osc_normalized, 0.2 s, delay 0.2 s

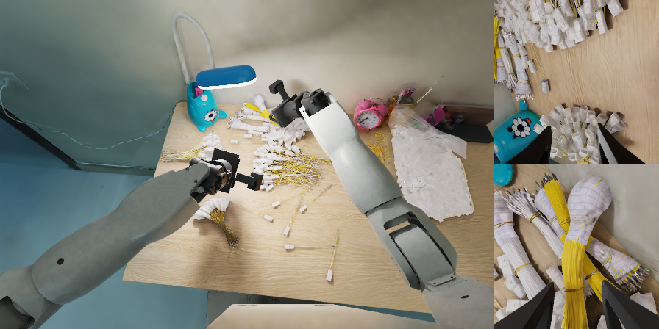R 720 -40 64, 46 45 -77, 70 -72 -1, 40. L 472 110 132, 51 -17 -84, -80 27 -54, 38. Base. Head 0 63. Camera 161 58 762, 45 0 -89, 0 -100 0

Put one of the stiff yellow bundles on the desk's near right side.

[-0.001, 0.006, -0.002, 0.000, 0.000, 0.000, 0.12, -0.002, 0.000, -0.002, 0.000, 0.000, 0.000, 0.17, 0.000, 0.000, 0.000, 0.000, 0.000]
